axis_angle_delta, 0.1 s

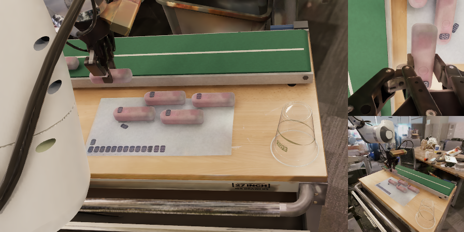R 561 159 94, 0 0 -100, -100 -1 0, 30. Camera -120 -195 697, 66 22 -72, 15 -98 -16

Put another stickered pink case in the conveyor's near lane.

position: 2.1 1.5 0.0; rotation: -0.42 0.88 -0.22 0.2; gripper: 0.0
